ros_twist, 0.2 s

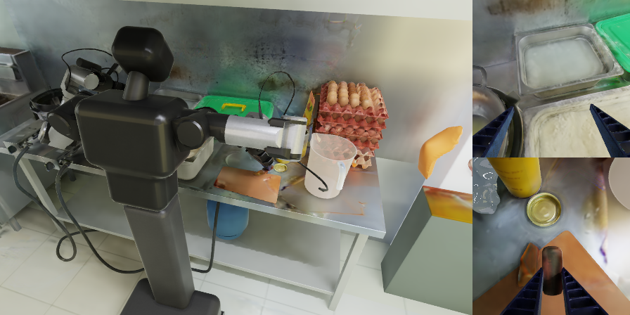R 282 -407 67, 39 -31 -87, -61 -79 0, 25. L 447 319 276, 81 -21 -54, -27 -96 -3, 103. Camera -718 -509 886, 77 19 -61, 24 -97 0

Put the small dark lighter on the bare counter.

right_twist: {linear: {x: 0.007, y: 0.006, z: 0.001}, angular: {x: 0.00, y: -0.01, z: 0.01}}
right_gripper: {position: 0.012}
left_twist: {linear: {x: 0.000, y: 0.000, z: 0.000}, angular: {x: 0.00, y: 0.00, z: 0.00}}
left_gripper: {position: 0.103}
